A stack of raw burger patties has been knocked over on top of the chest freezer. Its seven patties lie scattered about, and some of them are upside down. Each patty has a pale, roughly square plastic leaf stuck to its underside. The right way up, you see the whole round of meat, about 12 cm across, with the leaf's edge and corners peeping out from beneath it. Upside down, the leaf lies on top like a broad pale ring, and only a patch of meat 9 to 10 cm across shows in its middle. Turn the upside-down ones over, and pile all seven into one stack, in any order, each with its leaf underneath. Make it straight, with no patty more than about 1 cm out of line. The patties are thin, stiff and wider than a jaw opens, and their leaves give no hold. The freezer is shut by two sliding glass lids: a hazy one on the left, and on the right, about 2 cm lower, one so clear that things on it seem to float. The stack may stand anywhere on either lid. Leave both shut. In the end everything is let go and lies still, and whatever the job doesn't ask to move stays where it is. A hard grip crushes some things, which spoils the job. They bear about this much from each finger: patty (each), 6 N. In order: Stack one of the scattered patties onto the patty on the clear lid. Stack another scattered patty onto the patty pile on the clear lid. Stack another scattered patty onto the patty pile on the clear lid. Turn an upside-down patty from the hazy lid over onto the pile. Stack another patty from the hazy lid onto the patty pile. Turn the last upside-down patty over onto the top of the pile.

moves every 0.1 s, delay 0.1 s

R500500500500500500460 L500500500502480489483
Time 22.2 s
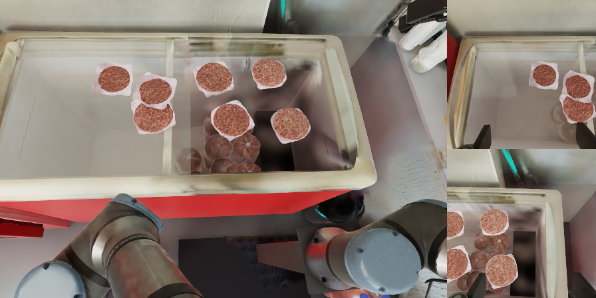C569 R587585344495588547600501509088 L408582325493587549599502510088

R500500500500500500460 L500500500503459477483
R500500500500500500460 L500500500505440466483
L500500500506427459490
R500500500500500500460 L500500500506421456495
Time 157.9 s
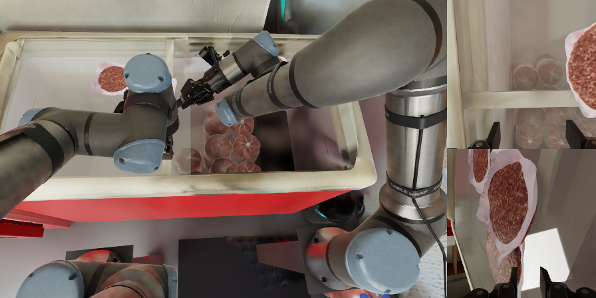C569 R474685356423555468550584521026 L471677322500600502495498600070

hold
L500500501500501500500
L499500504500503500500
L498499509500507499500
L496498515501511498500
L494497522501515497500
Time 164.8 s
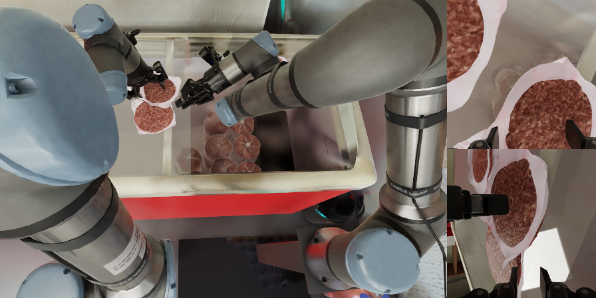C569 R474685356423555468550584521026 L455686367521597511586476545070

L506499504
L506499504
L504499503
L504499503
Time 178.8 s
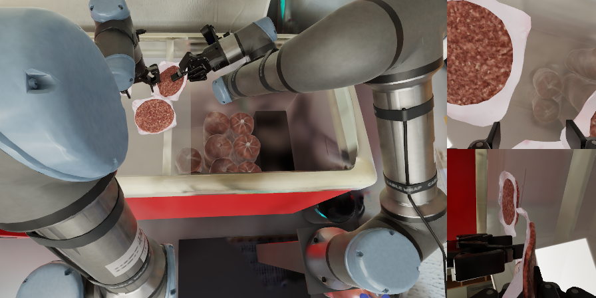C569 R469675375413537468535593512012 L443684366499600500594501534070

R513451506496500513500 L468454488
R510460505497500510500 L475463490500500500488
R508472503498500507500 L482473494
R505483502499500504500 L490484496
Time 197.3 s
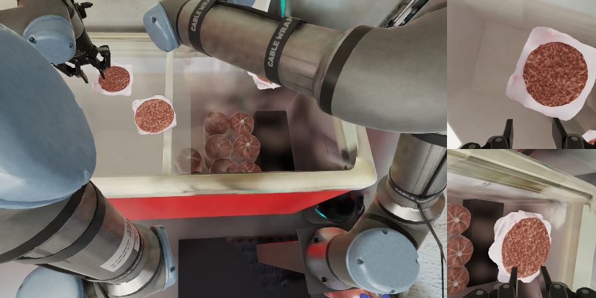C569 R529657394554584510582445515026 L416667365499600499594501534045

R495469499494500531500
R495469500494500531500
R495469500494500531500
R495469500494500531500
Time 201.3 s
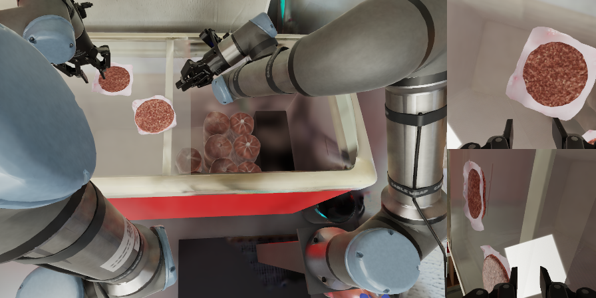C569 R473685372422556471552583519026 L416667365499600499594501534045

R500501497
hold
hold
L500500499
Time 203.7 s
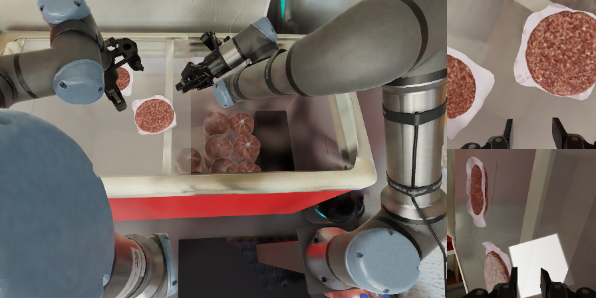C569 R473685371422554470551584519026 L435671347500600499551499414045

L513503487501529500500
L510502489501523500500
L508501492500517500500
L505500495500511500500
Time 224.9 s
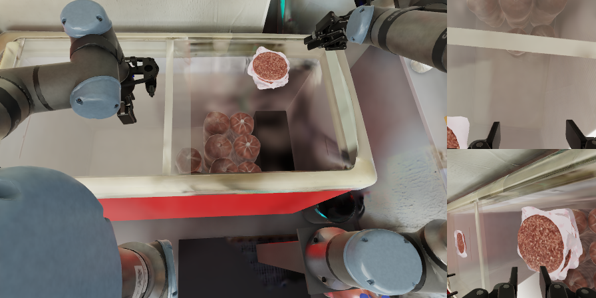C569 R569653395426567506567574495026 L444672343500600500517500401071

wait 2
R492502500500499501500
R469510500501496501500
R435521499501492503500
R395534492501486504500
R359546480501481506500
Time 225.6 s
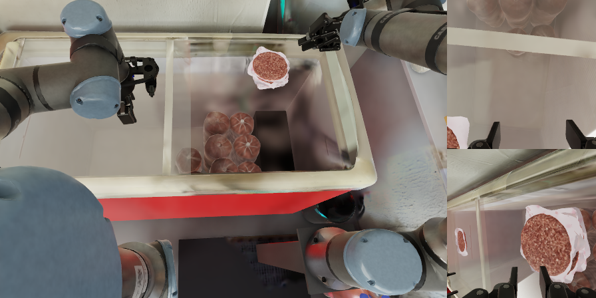C569 R559656395425566503566575498026 L444672343500600500517500401071

R381539480500484505500
R363544463500482506500
R400533469500486504500
R381539451499483505500
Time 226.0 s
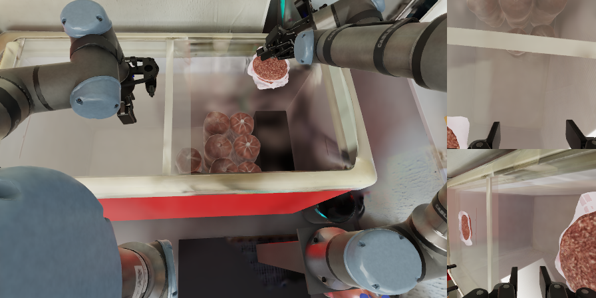C569 R528667390422563492562578507026 L444672343500600500517500401071

R411529459499487504500
R393535440499484505500
R385538423498481506500
R407531435498485505500
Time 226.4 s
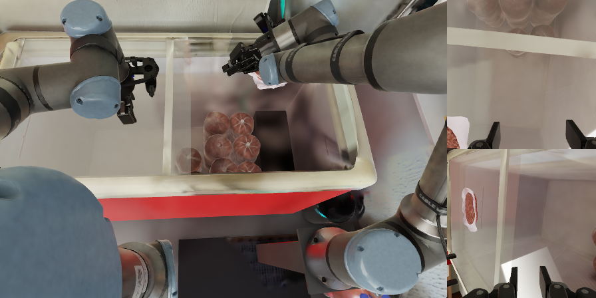C569 R503675378422559481558580514026 L444672343500600500517500401071

R409531425498484505500
R421528427498485504500
R437523437498487504500
R456516454499491503500
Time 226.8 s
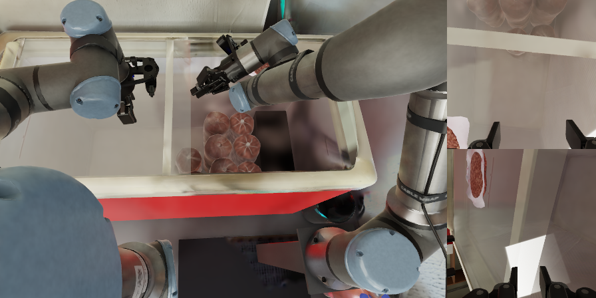C569 R481682361423556470552583520026 L444672343500600500517500401071

R474510471499494502500
R486505484500497501500
R493503492
R497501496
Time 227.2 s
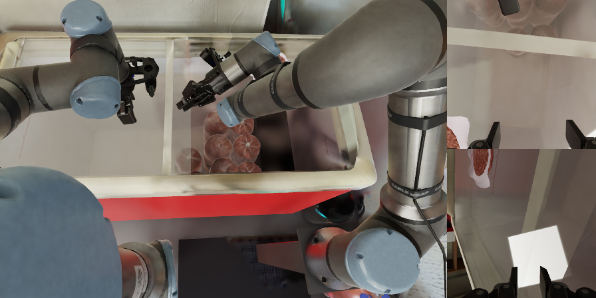C569 R475685354423555466550584522026 L444672343500600500517500401071

R498501499
hold
hold
hold
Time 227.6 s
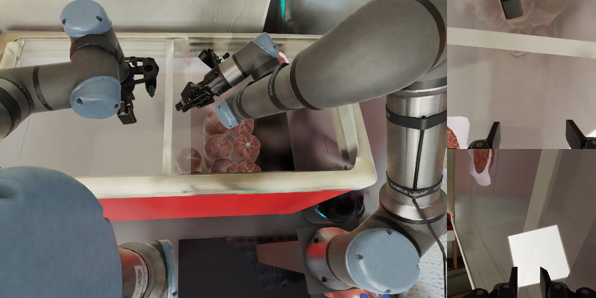C569 R475685353424555466550584523026 L444672343500600500517500401071

L500500502500499500500
L498500505500495499500
L494499511500489499500
L490499517500481498500
L485499524499474497500
L481499530499466496500
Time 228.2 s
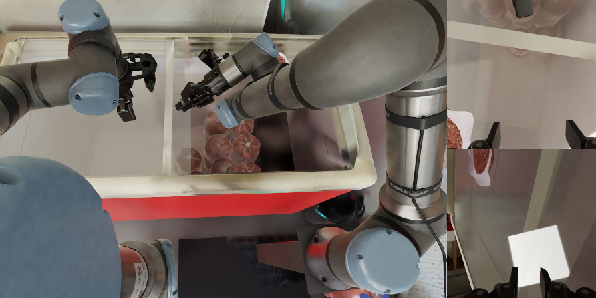C569 R474685354424555466550584523026 L442671346501600500527500404071

L477499536498460495500
L472499540498455494500
L469499543497451494500
L465500545496448494500
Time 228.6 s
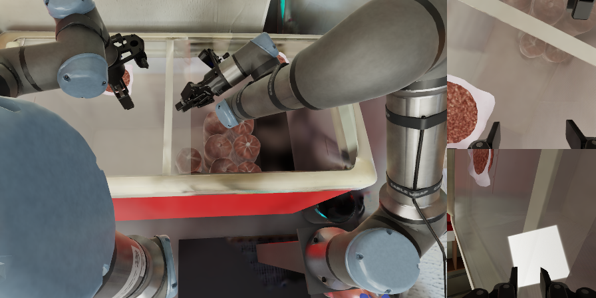C569 R474685354424555466550584523026 L437671355505600500558497418071

L463501546496447494500
L461502545495446493500
L460502543495447493500
L460503540495449493500
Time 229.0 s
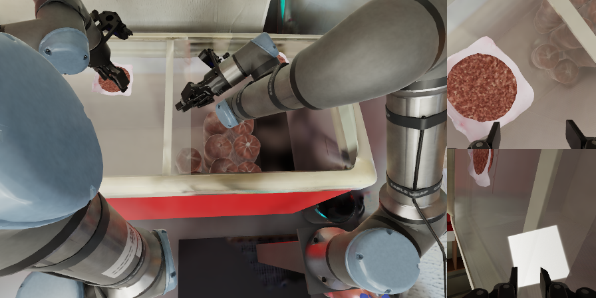C569 R474685354424555466550584523026 L428670366510599500587491451071

L461503537495453494500
L464504533495457495500
L468504528495463495500
L474504522496470496500
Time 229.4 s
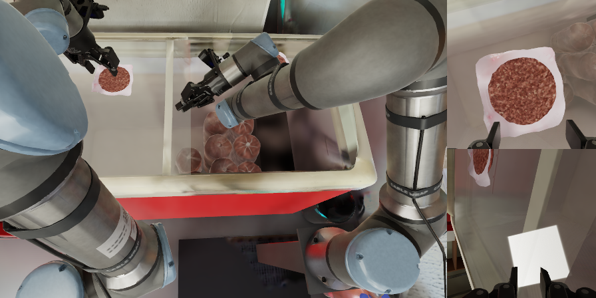C569 R474685354424555466550584523026 L419671375515599501598485488071

L481503515496478497500
L488503510497486498500
L493502505498492498500
L496502503499495499500
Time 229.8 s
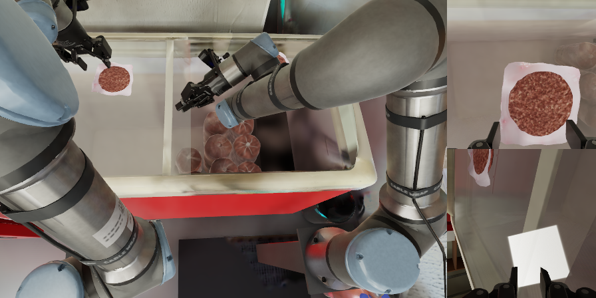C569 R475685354424555466550584523026 L415671378517599501598483506071

L498502501
L499502500
hold
hold
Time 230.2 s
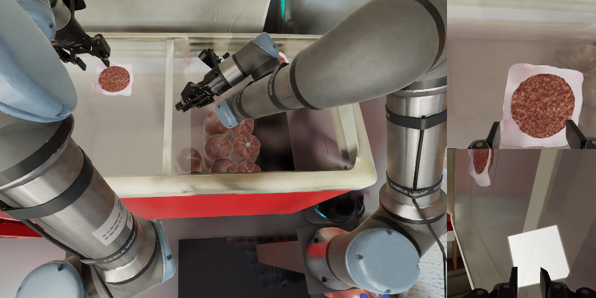C569 R475685354423555466550584523026 L414671379517598501598483508071

hold
L499514500
L498538499
L497550498
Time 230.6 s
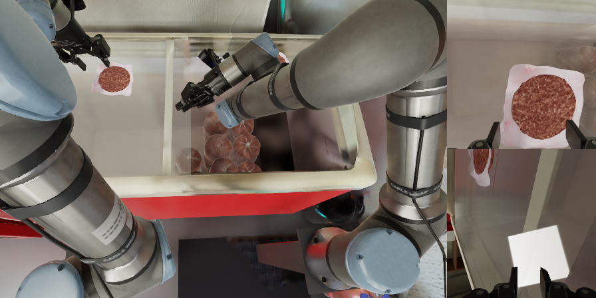C569 R475685354423555466550584523026 L414673379517598501598483509071

L498544498
L498531498
L499517498
L500509499
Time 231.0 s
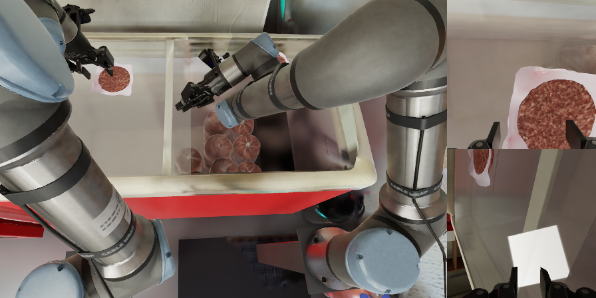C569 R475685354423555466550584523026 L413683378517598501598483509071

L500504499
hold
hold
hold
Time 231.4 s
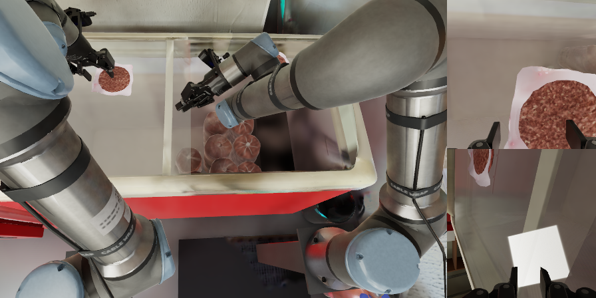C569 R475685354423555466550584523026 L413684378517598501598483508071

hold
L500500500
L501501500
L502502500
L503503500
L504504501
L505505501
L506504501
L507504501
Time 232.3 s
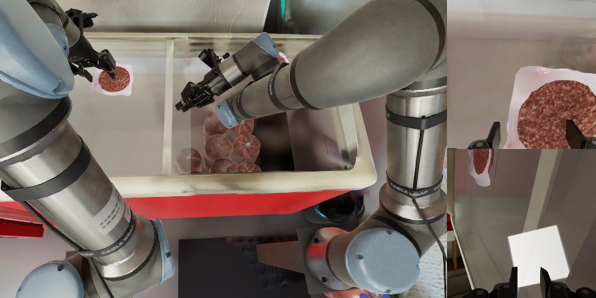C569 R475685354423555466550584523026 L414685378517598501598483508071

L507503501
L507502501
L507501501
L507501501
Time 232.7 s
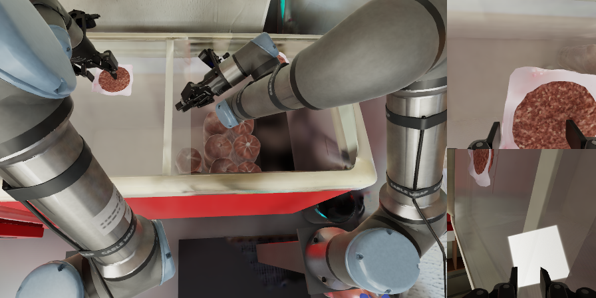C569 R475685354423555466550584523026 L415686378517598501598483508071

L507501501
L507500501500501500500
L508500501
L509500501
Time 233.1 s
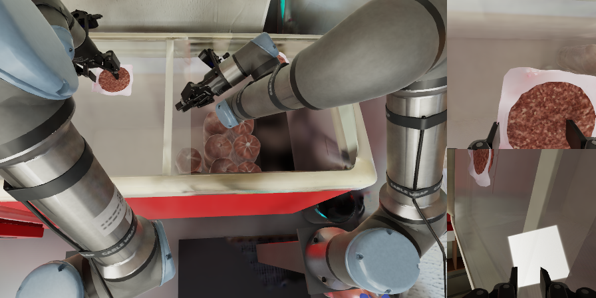C569 R475685354423555466550584523026 L417686379517598501598483508070

L510500501500502500500
L511500502
L512500502500503500500
L514500502
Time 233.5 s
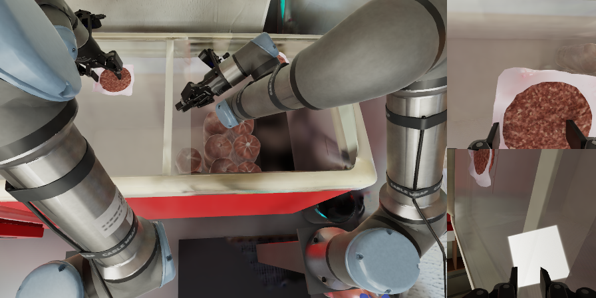C569 R475685354423555466550584523026 L419686379517599501598483506071

L516500502500503500500
L518500503500503500500
L519500503500504500500
L520499503500504500500
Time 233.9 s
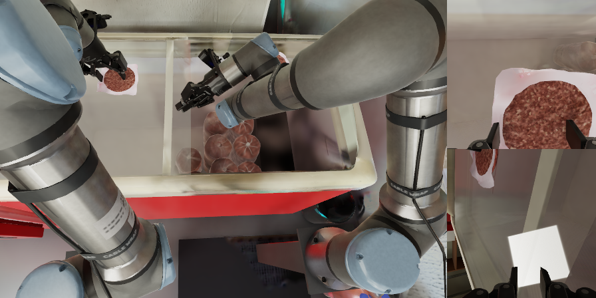C569 R475685354423555466550584523026 L423686379517599500598483504071

L520499503500504500500
L521499502500504500500
L521499502500504500500
L521500502500504500500
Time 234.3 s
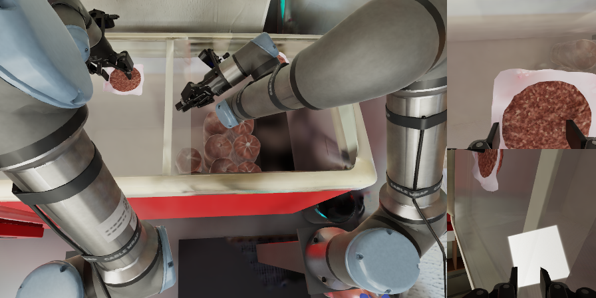C569 R475685354423555466550584523026 L427686380517599500599483500071

L521500502500504500500
L521500502500504500500
L521500502500504500500
L521499502500504500500
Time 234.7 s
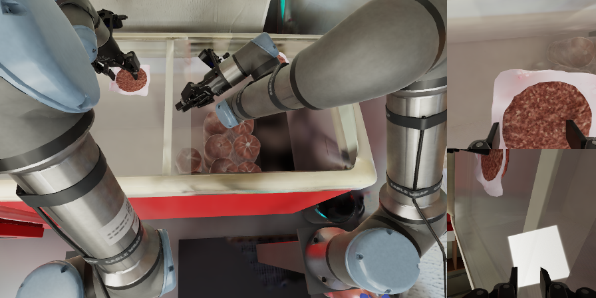C569 R475685354423555466550584523026 L432686380517599499599483497071

L521499501500504499500
L521499501500504499500
L522499501500504499500
L522499501500504500500
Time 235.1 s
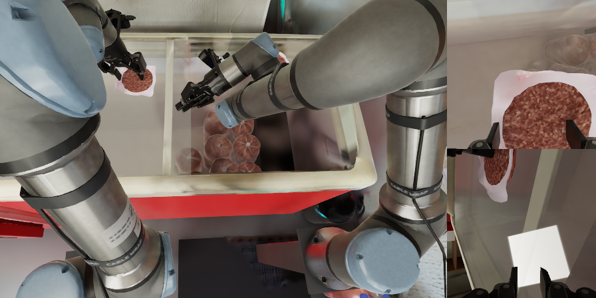C569 R475685354423555466550584523026 L437686380517598499598483494071

L522500501500504500500
L522500501500504500500
L521500500500504500500
L521500500500504500500
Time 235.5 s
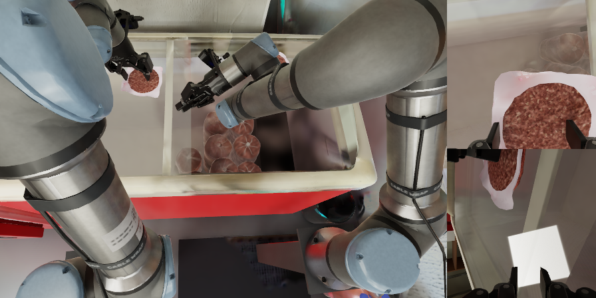C569 R475685354423555466550584523026 L442686380517598498598483491071

L521499500500504500500
L521499500500504500500
L521499500500504500500
L521499499500504500500
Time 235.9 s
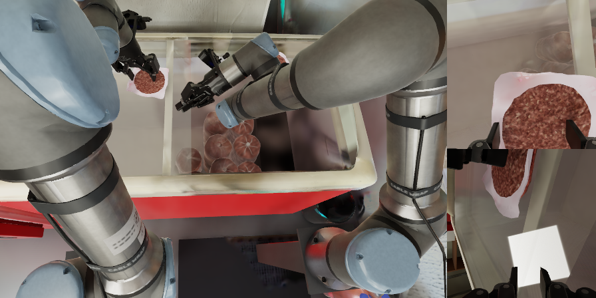C569 R475685354423555466550584523026 L447686380517599498598483487071

L521500499500504500500
L522500499500504500500
L522500499500504500500
L521500499500504500500
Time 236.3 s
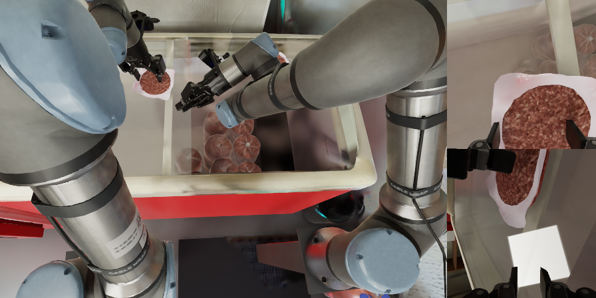C569 R475685354423555466550584523026 L452686379517599497597483484071

L516499499
L516499499
L515499499500502500500
L514499499
